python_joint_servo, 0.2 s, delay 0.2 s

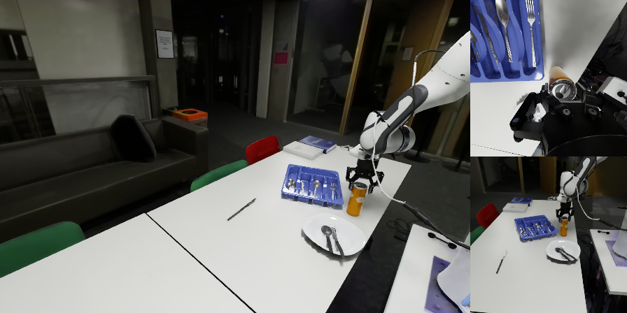R joints -19 3 -13 -150 2 153 -146, 368 -228 122, -1 -1 -100, -92 -39 1, 67. Camera 190 782 638, 61 -68 -40, -74 -68 3
arm.servo_j([-0.323, 0.050, -0.222, -2.622, 0.036, 2.677, -2.544])
arm.gripper.move(0.067)

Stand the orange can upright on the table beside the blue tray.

arm.servo_j([-0.326, 0.045, -0.221, -2.626, 0.051, 2.675, -2.559])
arm.gripper.move(0.086)
